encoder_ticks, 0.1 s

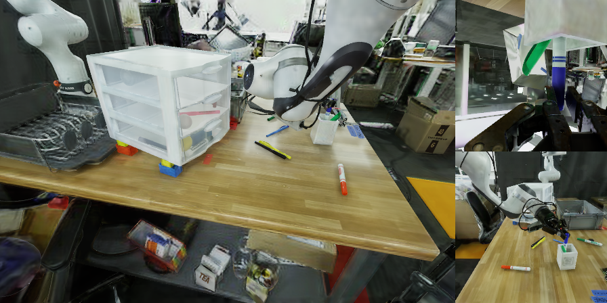R joints 35 61 -34 -83 -41 108 125, 664 -124 155, -8 -94 -34, 100 -7 -2, 14. Camera 190 531 424, 73 -40 -55, -47 -88 2
2443,2737,1659,1101,1586,3282,3476,14

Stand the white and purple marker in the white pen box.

2427,2737,1671,1109,1603,3298,3471,0
